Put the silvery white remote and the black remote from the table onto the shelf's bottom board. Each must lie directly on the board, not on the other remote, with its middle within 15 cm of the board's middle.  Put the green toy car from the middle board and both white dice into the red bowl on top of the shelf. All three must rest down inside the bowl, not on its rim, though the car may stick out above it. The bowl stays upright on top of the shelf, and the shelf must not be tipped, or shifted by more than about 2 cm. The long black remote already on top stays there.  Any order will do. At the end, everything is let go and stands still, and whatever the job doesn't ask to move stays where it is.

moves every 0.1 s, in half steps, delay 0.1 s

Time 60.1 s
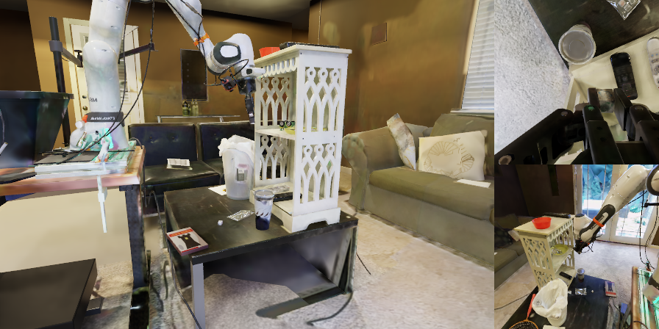C513 R506515538514598487507512599015e402386526

R492352546498506507490
R493354548498506507490
R494354552497504505490
R492356554497502505490
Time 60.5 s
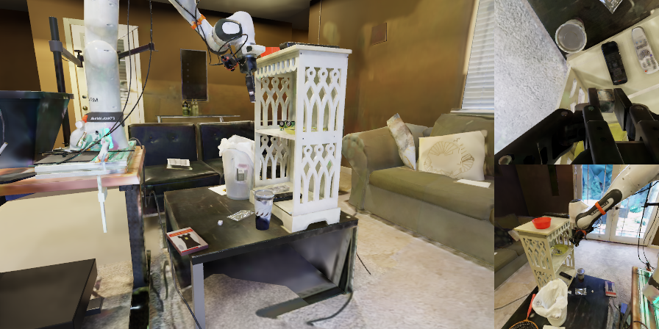C513 R506493545513598487512512599015e393382524

R493358556
R493358558498500507490
R496358559
R497360563499500504490
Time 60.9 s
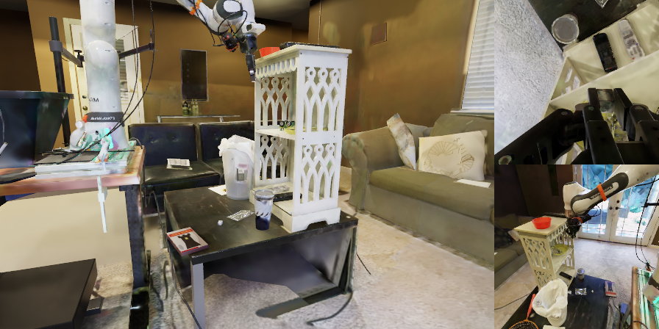C513 R507471553514598486514512598015e388380522

R500362566
R503366570501500504490
R500408554
R500452537500498506490
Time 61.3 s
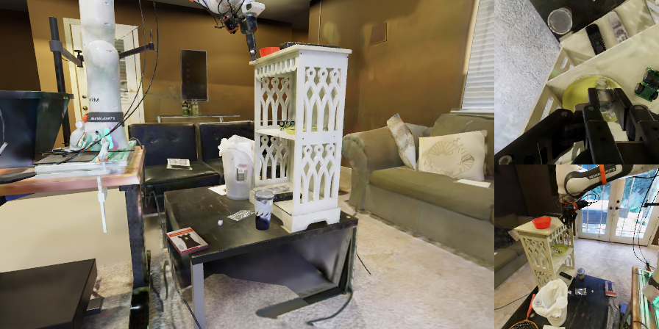C513 R508450561516598486516511598015e387380523

R498490523500496508490
R498510515498496509490
R496512514499496511490
R493508512500496508490
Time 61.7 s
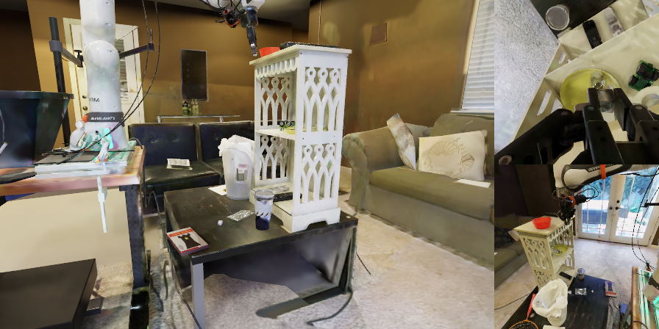C513 R508445563516598486517511598015e387380524

R495504512500496508490
R496500509502496506490
R497498505503496503490
R499498502
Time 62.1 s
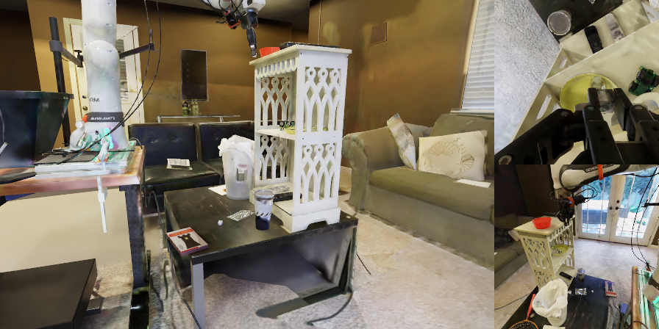C513 R508446565514598485516513598015e389381525

hold
hold
hold
hold
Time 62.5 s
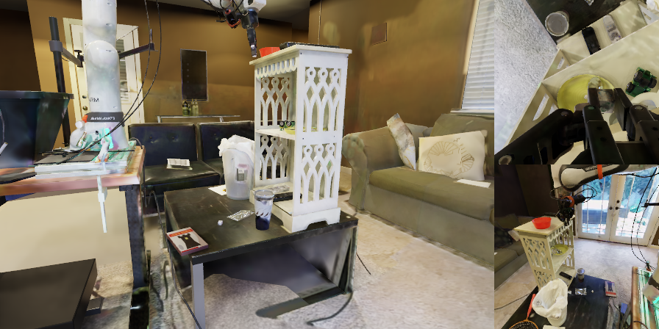C513 R508446565513598486515512598015e389381525

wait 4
R502472514501502498490
R508444529
R523410554504506491490
R537388575504512486490
R554404583505516480490
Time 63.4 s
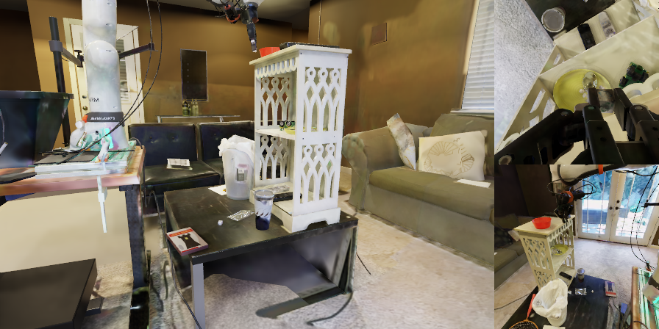C513 R509438569516598488515510598015e390381526

R567432585504518478490
R576456580504520478490
R566476558500518484490
R576492556498518484490
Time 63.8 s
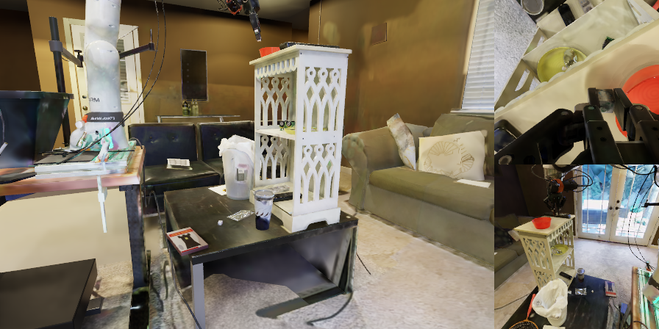C513 R514426580524597492521503598015e394384530

R585502557497516482490
R592508564497518480490
R582508554497514482490
R574522548496512485490
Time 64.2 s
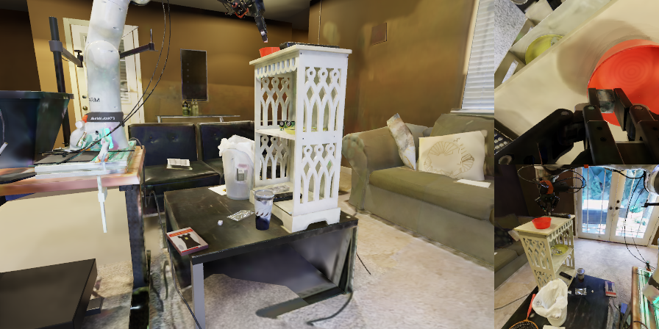C513 R523427588528595492527501596015e401388536

R565530538494510487490
R559532531494510487490
R554530529494508487490
R546522524495508489490
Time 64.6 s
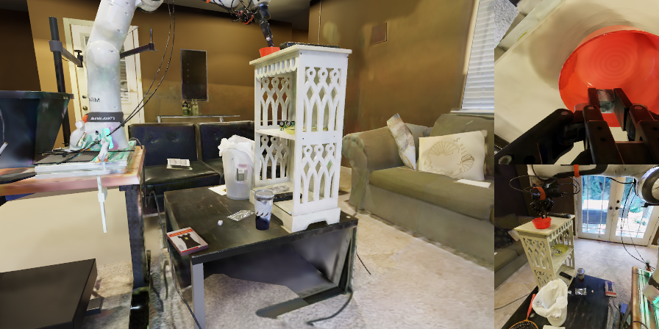C513 R529432592531595490530500596015e407393540

R536520519495506489490
R531516514495506491490
R526514511495504491490
R524514510495504491490
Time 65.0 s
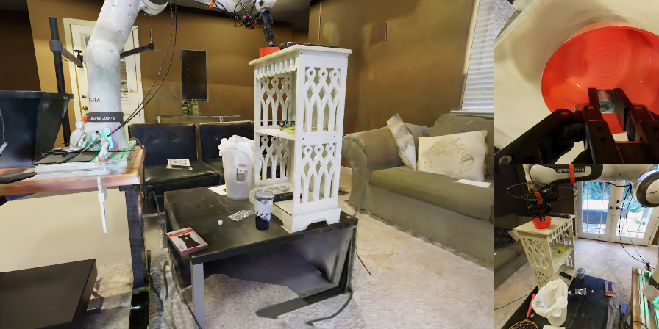C513 R532436594531594490531500595015e409395542

R523514508495504491490
R523516508495506491490
R521516507495506491490
R518510505495504491490
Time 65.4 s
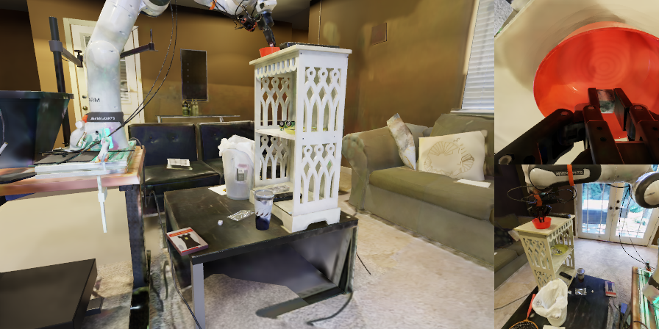C513 R533438595531594490531500595015e410396543

R516506504495504491490
R515502502495504491514
R513502503495504491513
R513502501495504491513
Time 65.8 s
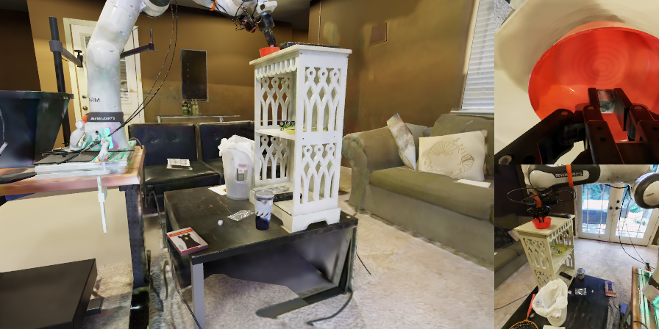C513 R534439596532594490531500595019e410396543

R509504502496504493506
R504504501
R502502499
hold
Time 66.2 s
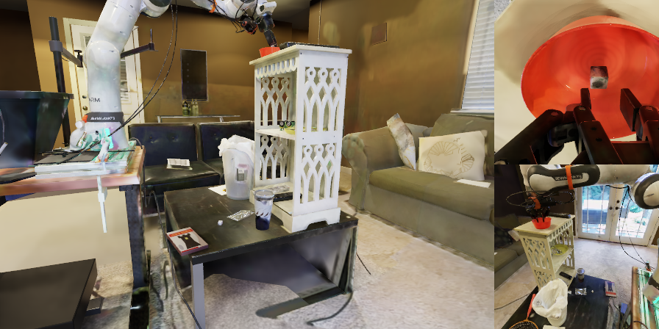C513 R535439596535593488533500595028e410396543

hold
hold
hold
hold
